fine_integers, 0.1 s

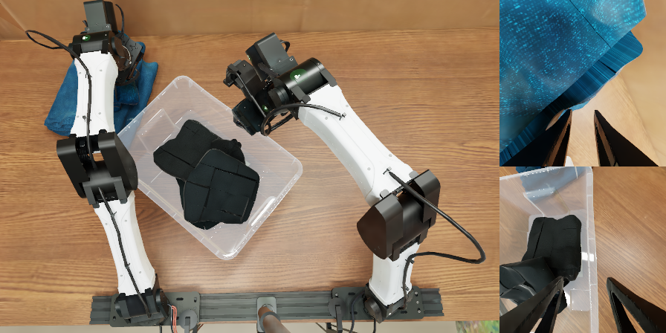R 396 35 192, 21 41 -89, 72 -67 -14, 52. L 595 330 111, 49 5 -87, 76 -52 39, 28. Camera 30 35 898, 33 -1 -94, -3 -100 0
39590,3523,19190,-25713,-10695,-5177,5220,59526,32981,11107,24827,14157,6842,2824

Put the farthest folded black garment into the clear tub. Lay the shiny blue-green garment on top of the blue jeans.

40527,3553,17339,-25274,-10922,-4907,5298,59108,34285,8426,25325,14355,6383,2834
